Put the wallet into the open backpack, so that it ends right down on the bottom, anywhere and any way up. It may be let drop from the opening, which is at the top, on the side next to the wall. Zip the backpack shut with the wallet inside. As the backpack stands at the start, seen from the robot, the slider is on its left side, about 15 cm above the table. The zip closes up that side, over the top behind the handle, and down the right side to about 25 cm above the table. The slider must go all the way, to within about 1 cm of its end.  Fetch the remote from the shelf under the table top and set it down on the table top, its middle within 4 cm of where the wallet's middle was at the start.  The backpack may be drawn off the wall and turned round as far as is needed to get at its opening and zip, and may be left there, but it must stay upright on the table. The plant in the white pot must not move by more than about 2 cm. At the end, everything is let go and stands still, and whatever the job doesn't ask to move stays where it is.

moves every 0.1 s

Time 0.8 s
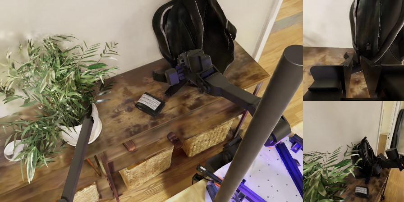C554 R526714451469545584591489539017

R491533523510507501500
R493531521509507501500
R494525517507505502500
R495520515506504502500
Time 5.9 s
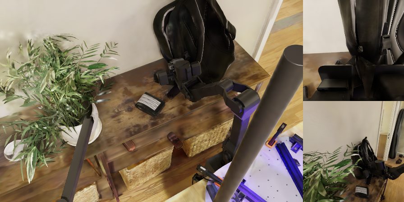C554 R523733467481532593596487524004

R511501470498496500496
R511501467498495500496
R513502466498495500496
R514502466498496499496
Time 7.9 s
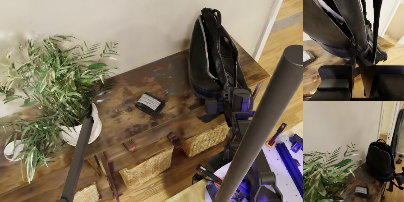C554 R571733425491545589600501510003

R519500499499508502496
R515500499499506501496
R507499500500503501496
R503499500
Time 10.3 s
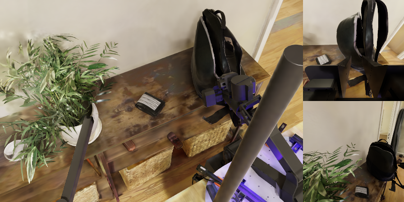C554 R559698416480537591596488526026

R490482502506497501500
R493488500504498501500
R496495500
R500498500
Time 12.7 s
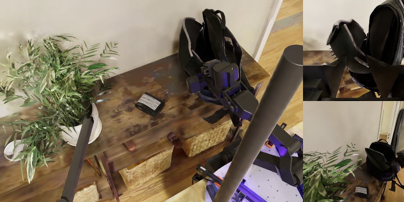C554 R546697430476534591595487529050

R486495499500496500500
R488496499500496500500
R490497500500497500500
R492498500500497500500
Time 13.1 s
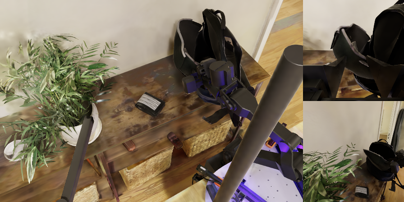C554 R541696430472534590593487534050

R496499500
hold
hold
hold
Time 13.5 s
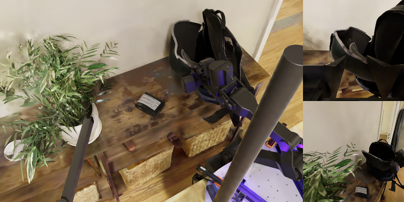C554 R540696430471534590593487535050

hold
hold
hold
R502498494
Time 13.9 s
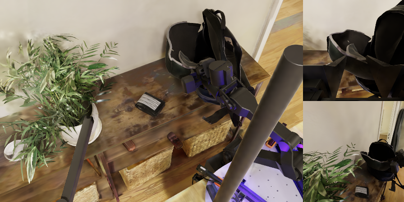C554 R540696430471534590593487535050

R504496489500499500500
R504495481499496499500
R502494476498494499500
R485499471495486497500
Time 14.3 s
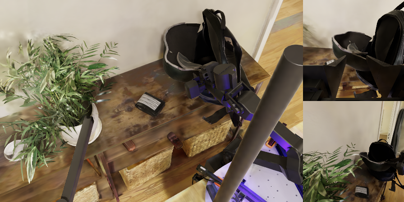C554 R541694422466536587590486541050

R471505471492481496500
R461516479488481493500
R457525489486483492500
R464536504485489491500
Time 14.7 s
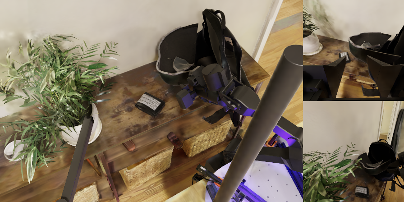C554 R526700415450553569576487564050

R473545515483494491500
R481547521483498492500
R484547524483500493500
R483548522485497493500
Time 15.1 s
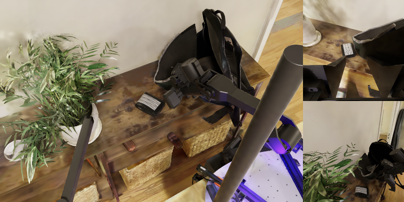C554 R518719423456573552573495569050

R480547520486493493500
R478542515489490493500
R477538511491488493500
R479530507494488495500
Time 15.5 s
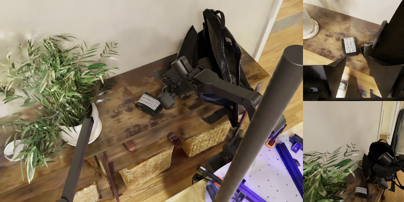C554 R513731427457581539566499575050

R500500500500500500500
R500500500500500500500
R503506499497502498500
R495506505
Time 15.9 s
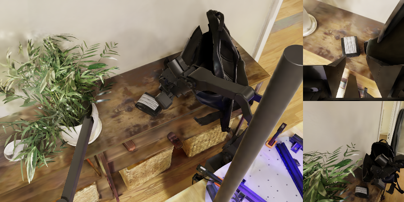C554 R511734428458583536564499577050

R500502499
R500502499
hold
R501498498500500500504
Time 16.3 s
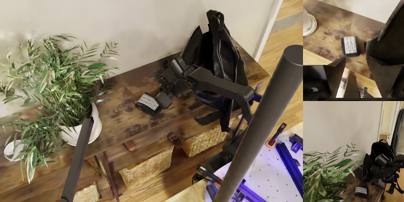C554 R511734428458584536564499577050

R501493497
R501487496
R501483496
R499480494
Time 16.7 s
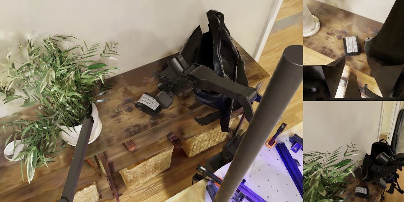C554 R512730426458584535564500577053

R497478493500502501500
R484484488501505501500
R474491484502508501500
R467496484503510502500
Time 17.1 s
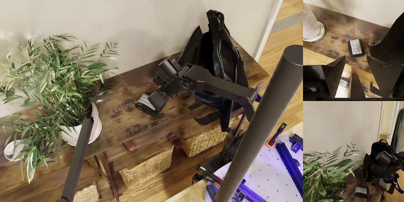C554 R504725420460583539569499572053

R465498485503511504500
R468508498503510504500
R471517510502509503500
R476523519501508501500
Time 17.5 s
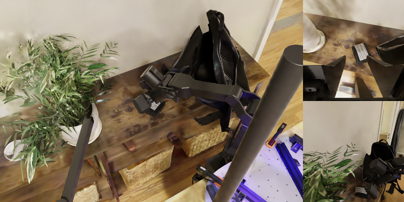C554 R492729421463580547578499562053

R476524519501507501500
R479523520502507501500
R480521520502507501500
R483517516501505501500
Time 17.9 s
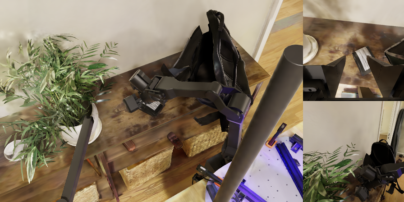C554 R484739428467579551584499555053

R486515514501504501500
R490511511501503500500
R492507508
R496503505
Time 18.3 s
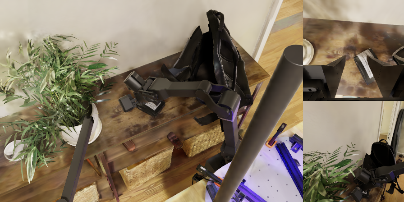C554 R480744431469579553585498552053

R499501502
hold
R500498500
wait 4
R495505509500502500526
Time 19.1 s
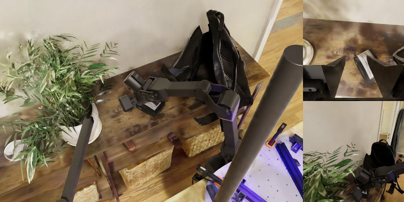C554 R480744432469579553585498552059

R490509517500503501526
R485513525501504501514
R483516529500504501500
R484516529
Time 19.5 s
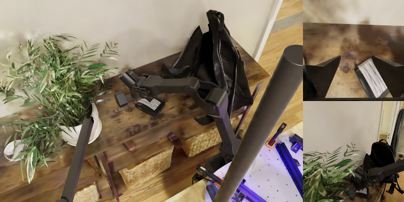C554 R474750442472579555588499547080

R485515527
R489515518
R494518510
R498519503
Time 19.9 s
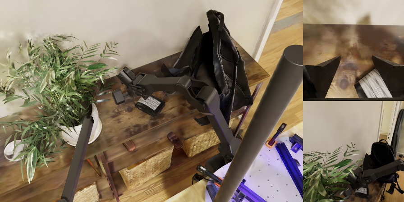C554 R471757448472579555588500547080

R500520499
R504513493
R507507489
R510501486
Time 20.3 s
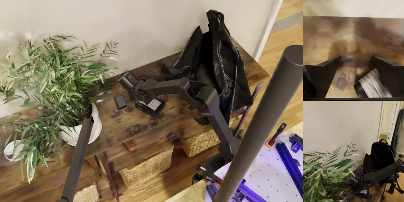C554 R473762445471579555588499547080

R511499485
R514501483
R516501482499500499500
R517501482
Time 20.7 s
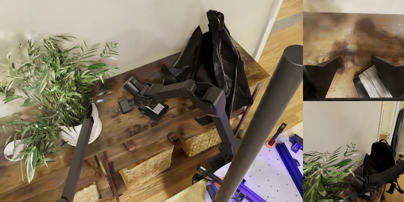C554 R479761439471579555588499547080

R517501481498501499500
R517502481
R517502482498500499500
R516502484
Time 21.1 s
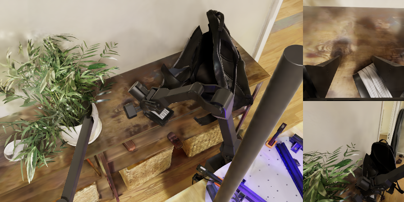C554 R485760432472580554588499547080

R514501484498500499500
R512501487
R511502488
R509502491
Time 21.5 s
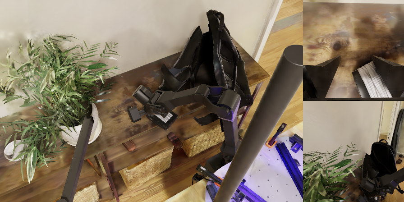C554 R489760428472580553588500547080

R508503492499500499500
R505503494
R502502497
R502502499
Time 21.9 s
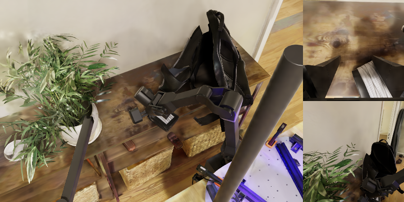C554 R491760426473580553588499547080

R501503499
R501502499
R500502498
R500502499
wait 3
R499497502499499499484
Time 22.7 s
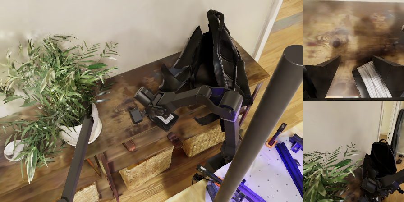C554 R491760426473581553589499546074

R496492505499499499484
R496481504501494498495
R497471501504490496507
R505467493509481493500
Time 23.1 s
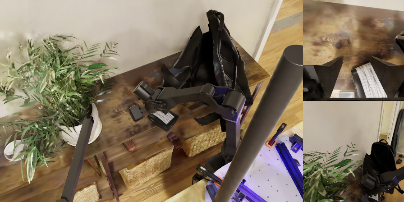C554 R491753426472581551583494555065

R513470487512475490500
R518480482515472489500
R520489480516473489500
R521493479516474489500
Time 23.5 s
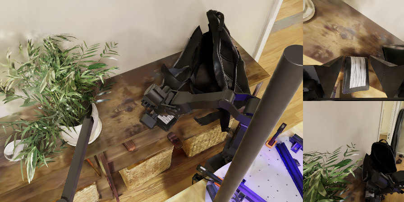C554 R498747419464576554555471578065

R521493479517474489500
R521493480518474489500
R521493480519475488500
R521496481519476488500
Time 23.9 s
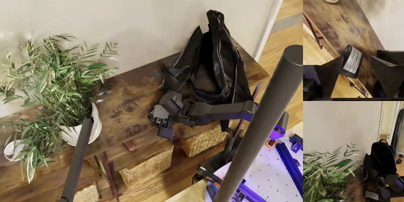C554 R507745410455569556518445582065

R521500482520477489500
R521506484522478489500
R520509485523479488500
R519511487521482489500
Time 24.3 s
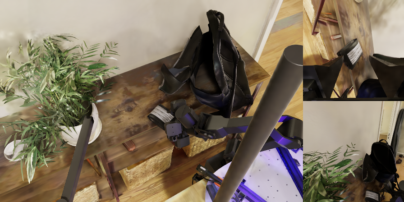C554 R516748403447560560484424563065

R517509489520484490500
R514507491517487492500
R511505492514489494500
R507503495509492496500
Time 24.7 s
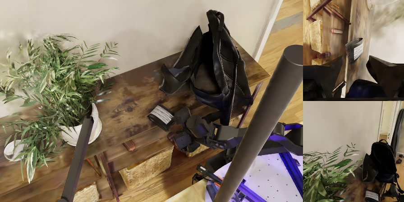C554 R521752400442553562466415541065

R505502497507495497500
R502499499504498499500
hold
R499498500
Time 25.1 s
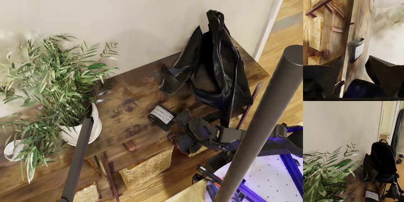C554 R522753399441552562463415536065

R499498500
R499498500
R499498501
hold
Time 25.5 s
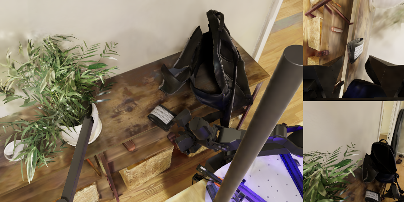C554 R522752399441551562464414536065

hold
hold
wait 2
R500504503500499501500
R499507506500497502500
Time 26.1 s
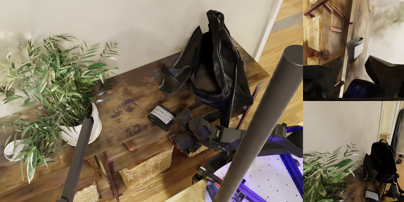C554 R522753400440551562465414536065

R500511510500495502500
R499508507500496501500
R500502503
hold
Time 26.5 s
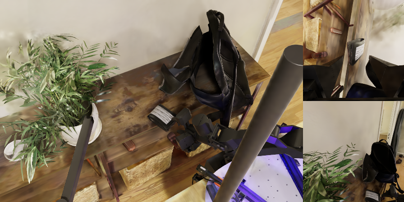C554 R522755402436550559464413534065

hold
hold
hold
R498503503
R497506506500501499500
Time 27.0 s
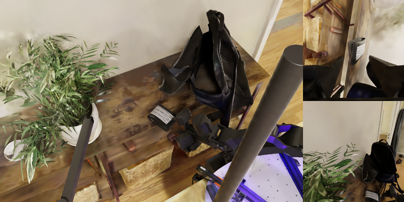C554 R522756403437550560464413535065

R495509510500501498500
R494511512499501498500
R492510513
R491509512500501499500
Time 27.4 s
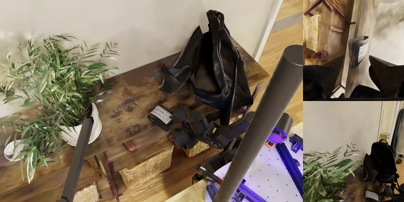C554 R519760407439552560463415537065

R491508511
R492507509
R494506507
R494503505
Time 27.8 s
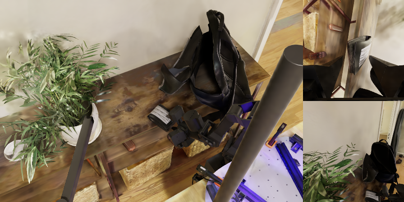C554 R516763411440552560463415536065

R497502504
R499501501
hold
hold
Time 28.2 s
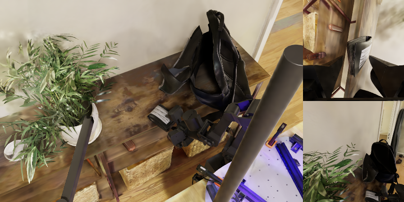C554 R516763411439552560463415536065

hold
R498492502499499500460
R497486503499499500460
R497482502500500500460
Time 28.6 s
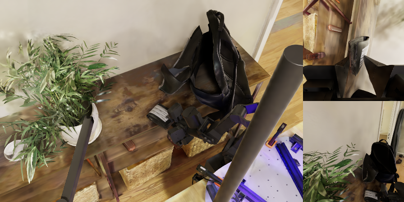C554 R515759412439552559463414536026

R497481502501500501469
R499486502499500499478
R500487501499500499483
R499485501499500499484
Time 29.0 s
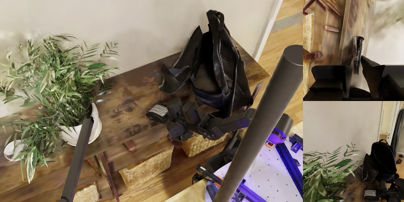C554 R514752413439552559463415537015

R498484502500500500485
R498490501500500500486
R499496501500500500486
R500499501500500500486
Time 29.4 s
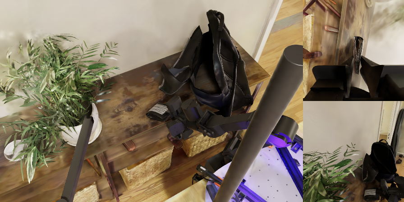C554 R514750413439553559462415537014

hold
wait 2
R502489500501501501490
R503479499501502502490
R505467496501502503490
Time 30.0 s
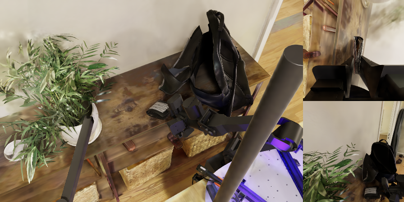C554 R514744413439551560464414537014

R507459496501503503490
R508452495501504504490
R510447496501506504490
R513448499499508505490
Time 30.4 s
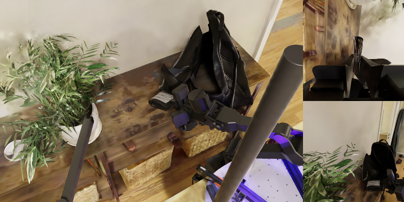C554 R517725411440547565471412538014

R515450503497510505490
R519455508496513506490
R520457510495515507490
R522459511495516507490
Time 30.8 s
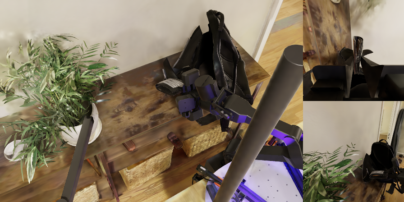C554 R524706414448547572486413546013

R522459512495517507490
R521462512495517507490
R521465513495517507490
R520474515495516506490
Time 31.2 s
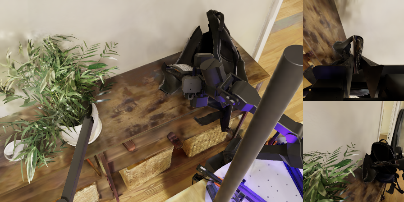C554 R532691419462547580506415553013

R521482517496516505490
R519494518497515504490
R518503519497513503490
R516508520496512503490
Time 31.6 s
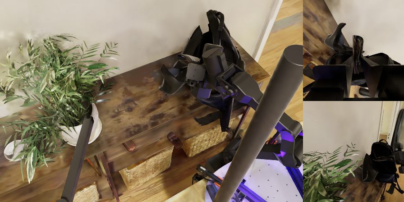C554 R540689427477550584521419554013

R516508520496512503490
R514507518497511503490
R513506515498510502490
R510506512498508502490
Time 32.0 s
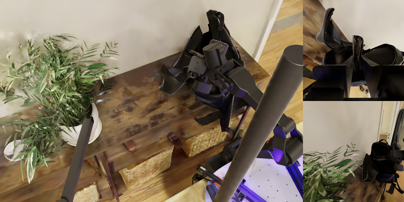C554 R545692434487552584532422554013

R508505510499506501490
R505503506499503501490
R502503502
hold
